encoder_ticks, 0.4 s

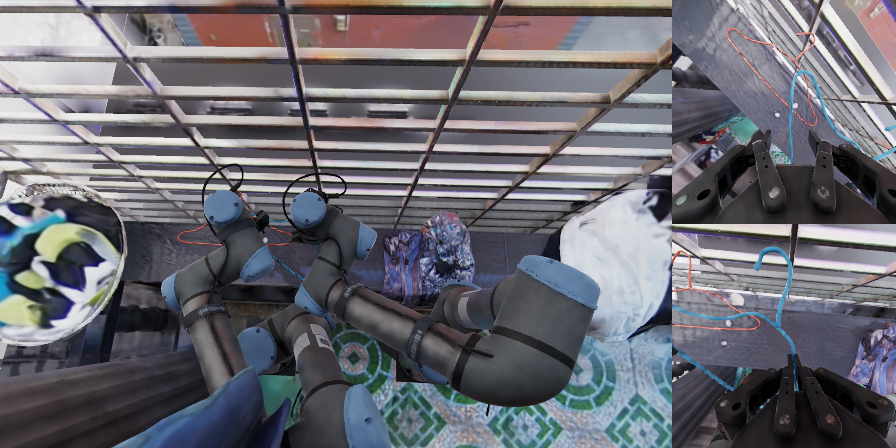R joints -26 -88 -121 -60 90 56, 305 96 149, 0 1 -100, 12 -99 -1, 5. L joints -57 -61 -136 -72 92 -17, 299 275 178, 1 5 -100, 75 -66 -2, 59. Camera 76 1 1200, 26 4 -96, 4 -100 -3
1753,1052,668,1362,3074,2689,5,1398,1359,506,1230,3094,1857,59

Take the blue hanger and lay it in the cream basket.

1753,1052,668,1362,3074,2689,0,1398,1350,488,1257,3091,1857,28
